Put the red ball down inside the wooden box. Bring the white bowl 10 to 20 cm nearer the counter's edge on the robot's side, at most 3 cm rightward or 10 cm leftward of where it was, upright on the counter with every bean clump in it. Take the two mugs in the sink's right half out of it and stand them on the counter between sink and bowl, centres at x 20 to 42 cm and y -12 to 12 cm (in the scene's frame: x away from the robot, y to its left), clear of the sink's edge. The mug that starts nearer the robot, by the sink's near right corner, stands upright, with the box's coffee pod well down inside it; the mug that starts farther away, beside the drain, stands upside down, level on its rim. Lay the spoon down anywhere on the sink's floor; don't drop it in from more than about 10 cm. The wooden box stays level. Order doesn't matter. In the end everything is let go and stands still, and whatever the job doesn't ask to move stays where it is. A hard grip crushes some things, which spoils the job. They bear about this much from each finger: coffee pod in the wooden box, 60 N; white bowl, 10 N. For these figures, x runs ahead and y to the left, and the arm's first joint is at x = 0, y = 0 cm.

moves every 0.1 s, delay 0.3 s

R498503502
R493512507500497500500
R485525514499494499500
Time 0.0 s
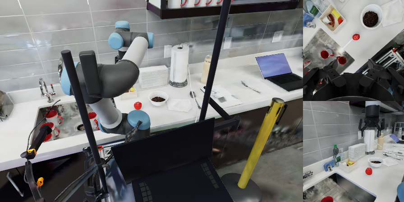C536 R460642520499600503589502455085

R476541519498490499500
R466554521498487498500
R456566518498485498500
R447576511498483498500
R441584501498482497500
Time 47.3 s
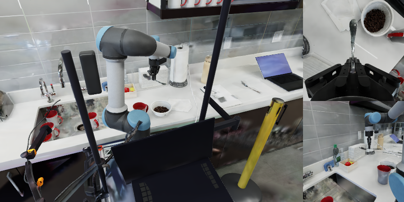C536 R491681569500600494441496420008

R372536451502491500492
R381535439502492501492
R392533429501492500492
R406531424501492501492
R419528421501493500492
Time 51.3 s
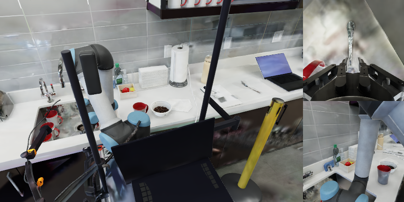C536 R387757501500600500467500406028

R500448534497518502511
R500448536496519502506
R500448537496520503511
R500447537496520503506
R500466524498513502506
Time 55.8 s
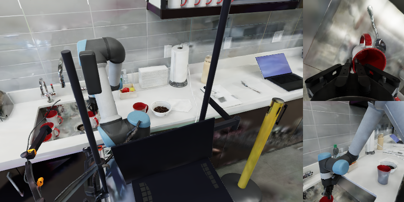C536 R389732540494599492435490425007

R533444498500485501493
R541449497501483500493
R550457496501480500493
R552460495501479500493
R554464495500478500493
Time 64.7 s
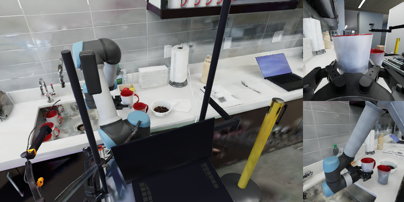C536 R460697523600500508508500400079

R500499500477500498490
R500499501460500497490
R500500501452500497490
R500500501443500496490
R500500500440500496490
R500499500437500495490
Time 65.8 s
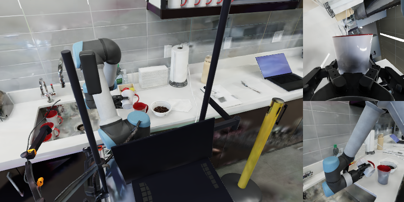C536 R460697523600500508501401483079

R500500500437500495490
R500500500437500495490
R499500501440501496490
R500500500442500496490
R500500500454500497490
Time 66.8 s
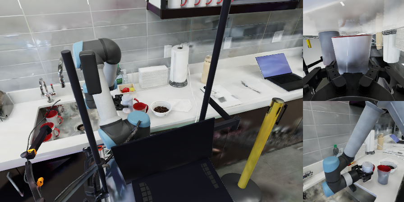C536 R460697523600500507493495600079

R500509500
R500508500
R500504500500500500514
R500503500500500500506
R500501500500500500506
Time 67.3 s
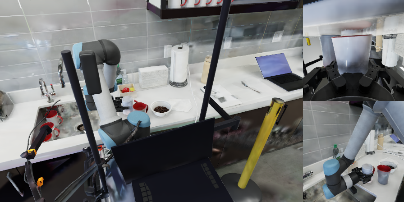C536 R460702523600500508492495600079

hold
R495490500
R489480499
R476467498
R467462498
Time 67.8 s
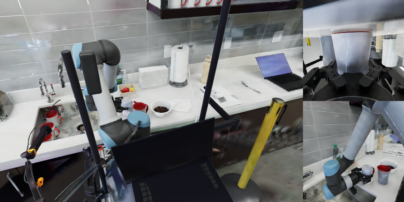C536 R460702523600500508492495600085

R459458498
R457458498
R472473498
R487488499
hold
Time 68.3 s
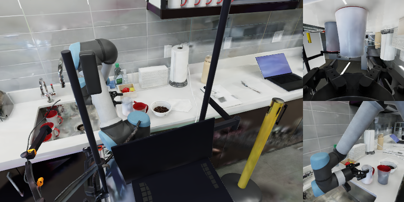C536 R446685522600499507492496600085

hold
hold
hold
hold
hold
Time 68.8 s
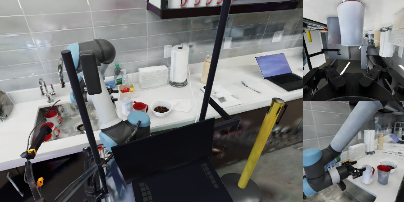C536 R443682521600500508492496600085

hold
hold
hold
hold
hold
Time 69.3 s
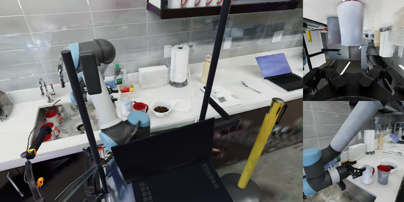C536 R443682521600500508492495600085

hold
hold
hold
hold
hold
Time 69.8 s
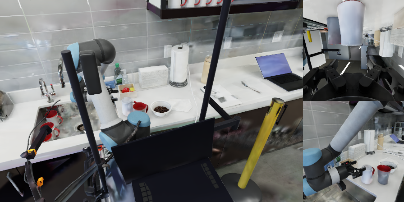C536 R443682521600500508492495600085

done
